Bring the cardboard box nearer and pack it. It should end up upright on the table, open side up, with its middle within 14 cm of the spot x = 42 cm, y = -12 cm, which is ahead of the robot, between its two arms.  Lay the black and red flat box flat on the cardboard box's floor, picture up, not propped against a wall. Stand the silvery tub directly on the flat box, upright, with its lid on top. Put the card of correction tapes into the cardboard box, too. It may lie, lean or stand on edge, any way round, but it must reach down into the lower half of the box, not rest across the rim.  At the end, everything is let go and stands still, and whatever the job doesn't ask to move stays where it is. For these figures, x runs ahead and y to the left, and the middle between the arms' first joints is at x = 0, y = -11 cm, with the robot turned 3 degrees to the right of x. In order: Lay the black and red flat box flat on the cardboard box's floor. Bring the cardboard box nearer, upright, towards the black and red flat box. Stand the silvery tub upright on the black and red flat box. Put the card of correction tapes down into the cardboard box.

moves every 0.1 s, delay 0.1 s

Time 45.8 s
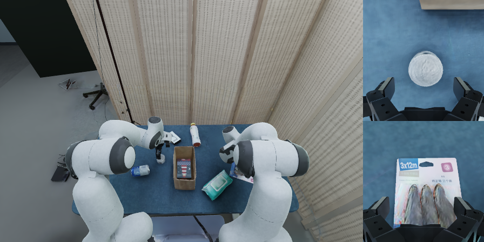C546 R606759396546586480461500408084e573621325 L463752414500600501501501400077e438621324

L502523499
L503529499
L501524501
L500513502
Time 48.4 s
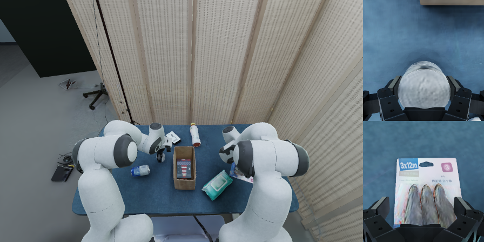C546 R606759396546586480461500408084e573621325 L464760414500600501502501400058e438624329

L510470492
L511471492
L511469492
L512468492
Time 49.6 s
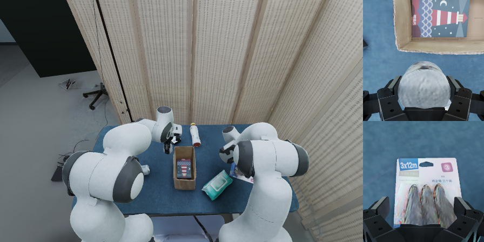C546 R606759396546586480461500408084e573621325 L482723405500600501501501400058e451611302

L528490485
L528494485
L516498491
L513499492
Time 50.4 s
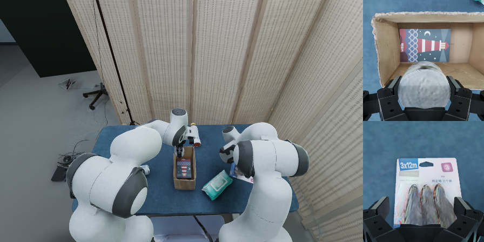C546 R606759396546586480461500408084e573621325 L499721396500600500501500400058e454610297

L505504497
L508505496
L508504497
L506503498
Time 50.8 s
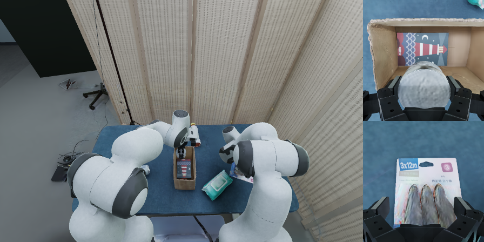C546 R606759396546586480461500408084e573621325 L501722395501600500502500400058e455610297

L505504497
L506504497
L504503498
L503501500
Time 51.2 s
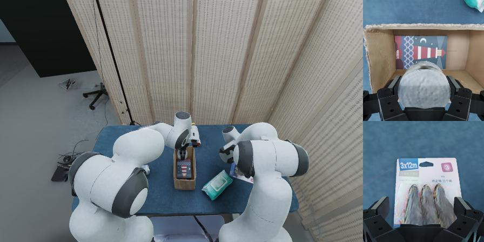C546 R606759396546586480461500408084e573621325 L503724394500600500502500400058e455610298

hold
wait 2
R494510496500499500500 L500513501
R489520493500497500500 L500528500
R490527494 L500538500
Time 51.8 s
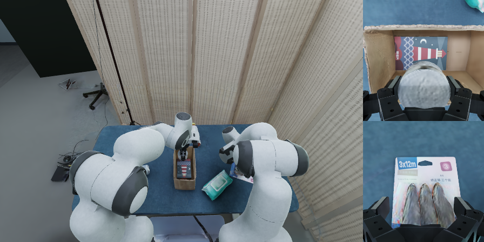C546 R604763394547586481463499407084e573622326 L503729394500600500502500400058e454611302

R496525498 L500535501
R502517501 L500530502
R501513502 L500531501
R500507501 L500534500
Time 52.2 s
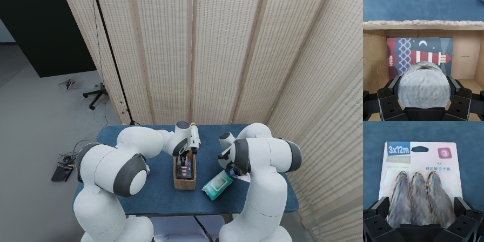C546 R603771393547586481464499407084e572625330 L503744394501600500502500400058e451614312

R500502501 L500532501
L500519501
L500514502
L499513502
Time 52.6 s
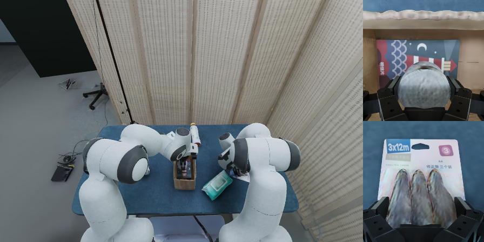C546 R603771393547586481464499407084e572625331 L503753394501600500502500400058e450619321

L500518501
L500516501
L500506502
L500504501
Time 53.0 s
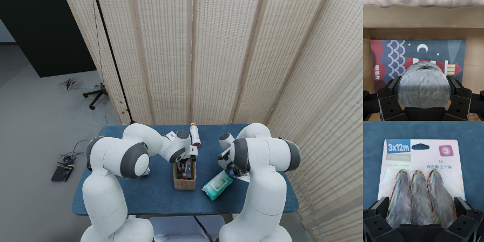C546 R603771393547586481464499407084e572625331 L503760394501600500502500400058e450621325

L500506500
L499508500
L500507501
L500506501
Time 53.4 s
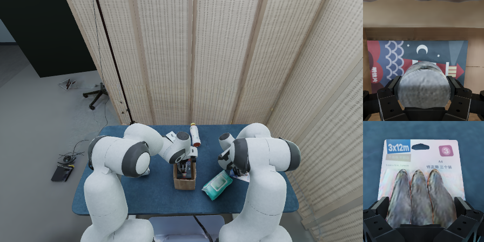C546 R603771393547586481464500407084e572625331 L503762394501600500502500400058e451622327

L500507501
L500506501
L500502501
hold
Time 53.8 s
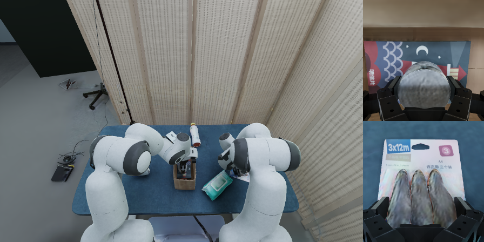C546 R603771393547586481464500407084e572625331 L503764394500600500502500400058e451623328

hold
hold
R500500500500500500460 L500500501500500501516
R500500500500500500460 L500500501500500501516
R500500500500500500460 L499499500500500500516
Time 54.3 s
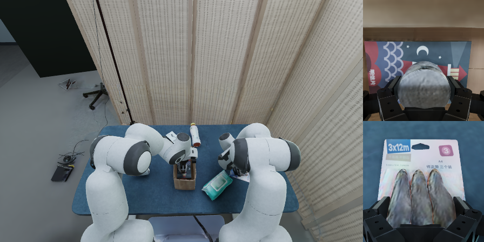C546 R603771394547586482464500407075e572625331 L504764394500600500502500400063e451623328

R500503499500500500460 L499498500500500500511
R500488499500500500460 L499483499
R499474499500500500460 L500468499
R491464499500499502490 L499459498
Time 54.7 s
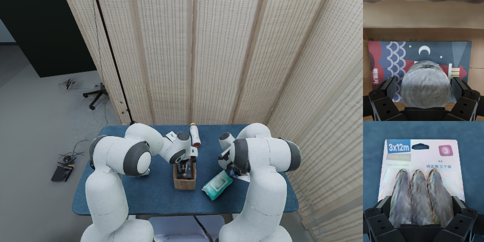C546 R603767393547586482464500407075e572623328 L504758395500600501502501400074e451621324

R483465499500499505490 L499463497
R475476496499499507490 L499467497
R475479496499498508490 L499466498
R473478497500498508490 L499464498
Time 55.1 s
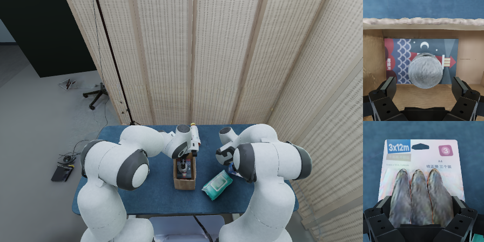C546 R595756392540590482466497406075e571617318 L503743395500600501502501400074e452615312

R472477497501498508490 L500465497
R472478496501498508490 L498466497
R472479496500498508490 L496465497
R473478496500497507490 L486472495
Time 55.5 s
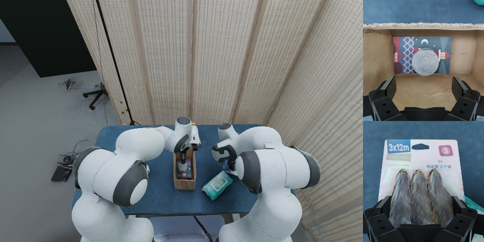C546 R583748391530594485470494405075e570613309 L503728394500600501502501400074e454611301

R472478497500497507490 L477479493
R472479496501498508490 L468490492
R472479496501498508490 L467495492
R473478497501497508490 L467497491
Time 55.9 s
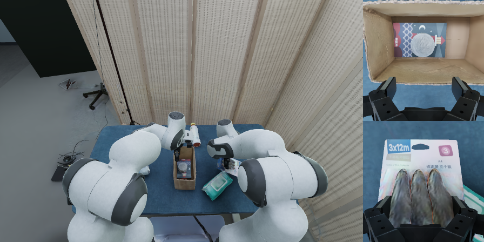C546 R572739390520597487474492404075e569610301 L491723392500600501502501400074e455609291

R471478496500497508490 L467496491
R472478496501498508490 L467495492
R472478496501498508490 L467496491
R472478496501497508490 L467497492
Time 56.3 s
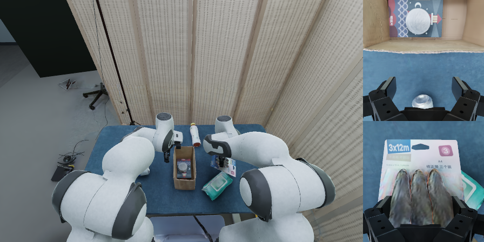C546 R560731388510599488479491403075e568609293 L477721389500600501502501400074e455609283

R472478496501497508490 L467496491
R472478497501497508490 L468496492
R472478496501497508490 L468496491
R471478497502497508490 L467496492
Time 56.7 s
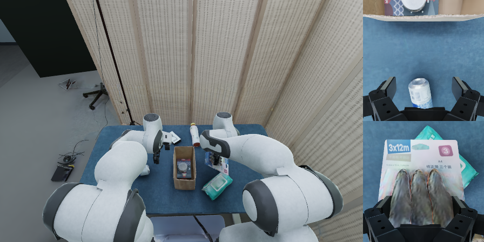C546 R549723386499599490484490402075e568608287 L463720386499600501502501400074e455609277

R472478497502497508490 L467496492
R472479496501497508490 L468496492
R472479496501497508490 L468496491
R470480496502497508490 L467496491
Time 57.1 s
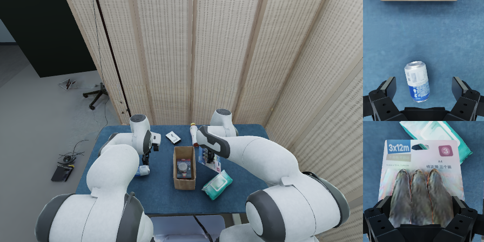C546 R537715385488599492489491401075e568608282 L449718383500600501502501400074e455609273

R469481495502497508490 L466496492
R468484495502497508490 L467496492
R468486496503497509490 L467496492
R467489496503497509490 L468496492
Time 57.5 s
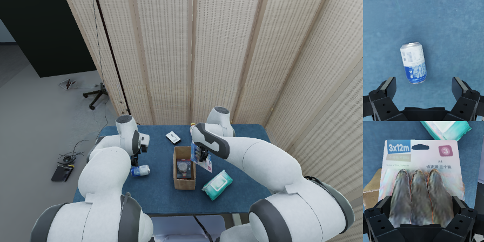C546 R525708383477597494494493400075e569608278 L435717380500600501502501400074e455609271

R467491495503497509490 L468496492
R480495497502498505490 L481498494
R483496498502498505490 L484497495
R481496498502498506490 L484497495
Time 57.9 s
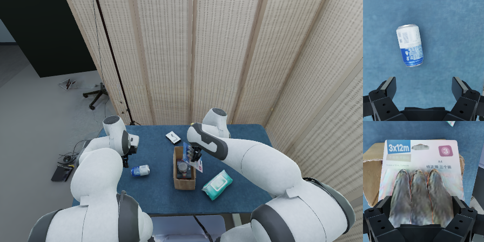C546 R515707382468595496498495400075e569608277 L425716378500600501502501400074e454609270

R477496497502498507490 L479497494
R486497498502499503490 L488498496e495500499
R490497499502499503490 L499499498e495500499
R489496499502499503490 L502499499
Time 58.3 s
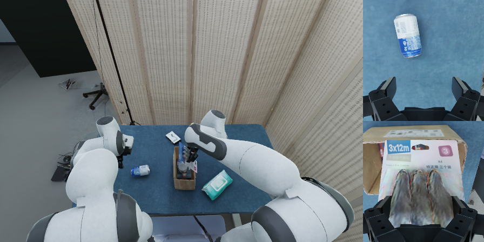C546 R509706381463593497499497400075e569608277 L419715376500600501502501400074e454609270

R487497497501498504490
R490497498501499503490
R491497499
R491497499501499502490
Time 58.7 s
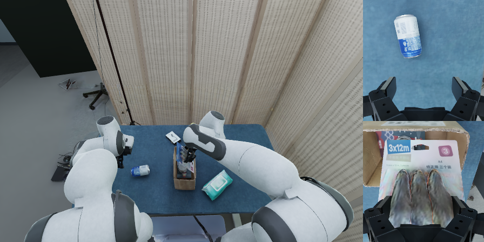C546 R506706381459591498500498400075e569608277 L419715376500600501502501400074e453609270

R490497498501498503490
R491497499501499503490
R495498500
R497498500
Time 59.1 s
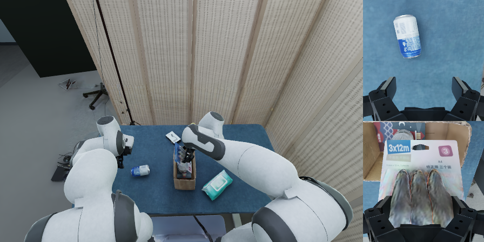C546 R503706380457590498501498400075e569608277 L419715376500600501502501400074e453609270

R498498500
R498497500
R498497500
R499498499
hold
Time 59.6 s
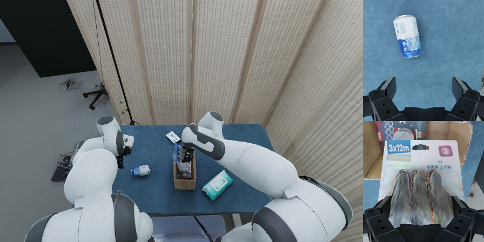C546 R502705380457590498502499400075e569608277 L419715376500600501502501400074e453609270

hold
hold
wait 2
R500513500
R500527500
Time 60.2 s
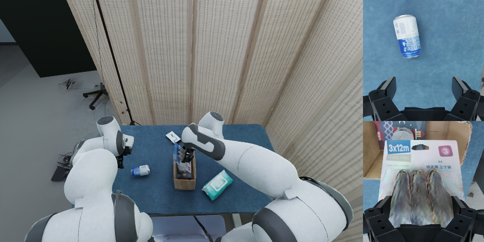C546 R503706379456590498502498400075e569608278 L419715376500600500502500400074e453609270

R501536502
R502534502
R504529502
R506530501
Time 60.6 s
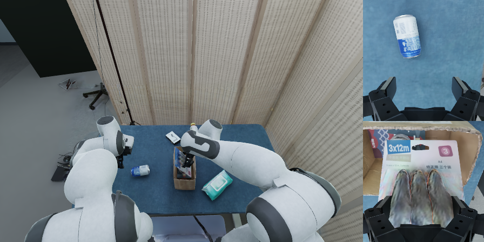C546 R504720380457590498502498400075e566608285 L419715376500600500502500400074e453609270

R506532502
R505530502
R503517502
R501514501
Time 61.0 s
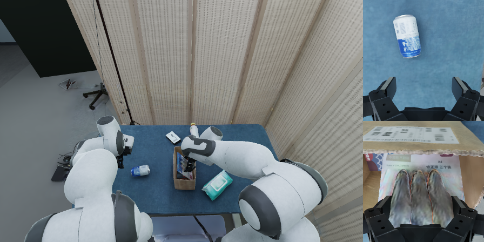C546 R506732380457590498502498400075e564609291 L419715376500600500502500400074e453609270

R499514501
R500519501
R500516502
R500509502
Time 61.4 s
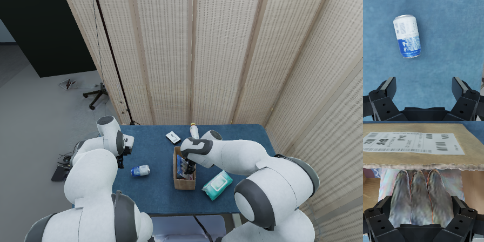C546 R506738380457590498502498400075e562610295 L419715376500600500502501400074e453609270

R499508501
R499509501
R499508501
R499506501
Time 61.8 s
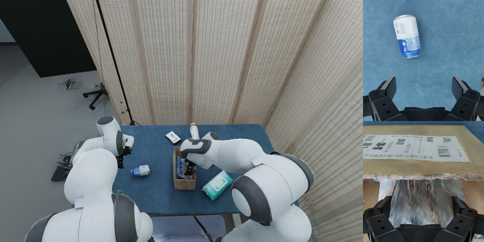C546 R506741380457590498502498400075e561610298 L419715376500600501502501400074e453609270

R500507502
R500507501
R500504501
R499500501
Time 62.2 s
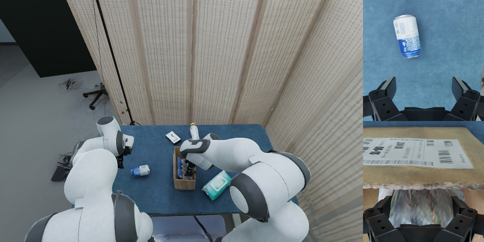C546 R506743380457590498502498400075e561611299 L419715376500600501502501400074e453609270

hold
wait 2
R500500501501500499514
R500500501500500499510
R505488500500500499510
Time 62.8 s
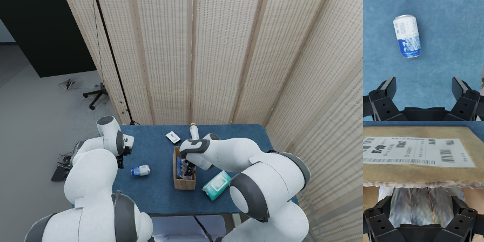C546 R506743380457590499502499400079e561610298 L419715376500600501502501400074e453609270

R511475500500500499506
R511465503500500495500
R508467503499499490500
R501471507499500485500
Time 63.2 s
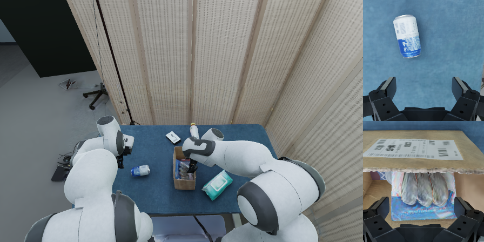C546 R510731381463593499502500400085e564609291 L419715376500600501502501400074e453609270

R499470509500500484500
R500469510500500483500
R500469509499500483500
R500469510499500483500
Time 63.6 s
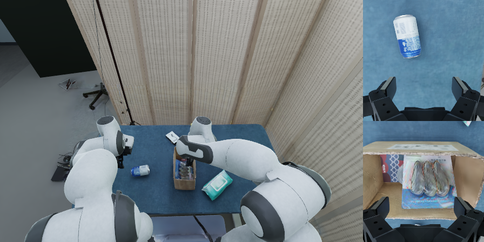C546 R509718385486599499502500400085e564608287 L419715376500600501502501400074e453609270

R499469510500501483500
R500483507500501490500
R500496503500500497500
R503505501
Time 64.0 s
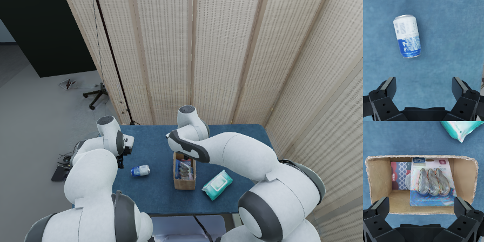C546 R508710387501600500502500400085e563608288 L419715376500600501502501400074e453609270

R501502501
hold
hold
hold
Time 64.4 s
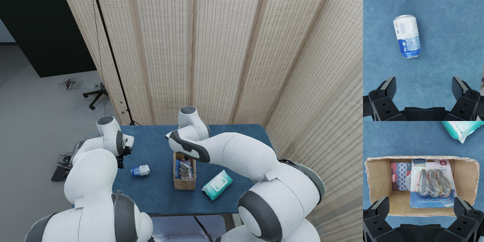C546 R508711387501600500502500400085e563608288 L419715376500600501502501400074e453609270

hold
hold
hold
hold
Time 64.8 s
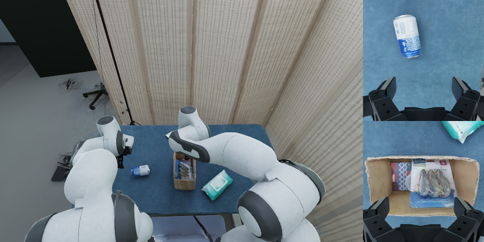C546 R508711387501600500502500400085e563608288 L419715376500600501502501400074e453609270

hold
hold
hold
hold
